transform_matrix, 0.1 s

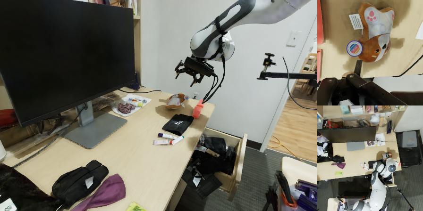R 647 -424 170, 44 -7 -89, 83 40 38, 88. Camera 270 377 468, 49 -74 -46, -82 -57 5
matrix: -0.332 0.833 0.443 0.647 0.912 0.403 -0.074 -0.424 -0.240 0.379 -0.894 0.170; gripper: 0.088

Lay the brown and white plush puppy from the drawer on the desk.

matrix: -0.337 0.838 0.430 0.635 0.918 0.393 -0.046 -0.411 -0.207 0.379 -0.902 0.177
